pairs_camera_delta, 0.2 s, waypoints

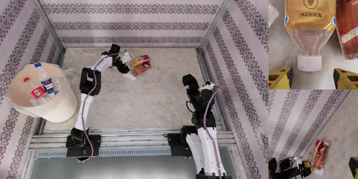R 298 -47 823, -9 -77 64, 49 52 70, 93. L -61 -164 1140, 52 19 83, 49 73 -47, 51. Camera 950, 2 -49 -87

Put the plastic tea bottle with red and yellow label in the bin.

R: position x=+0 y=+0 z=+0 | L: position x=+12 y=-4 z=+24 rotation rx=+3.5 ry=+1.7 rz=+0.2 grip=+1
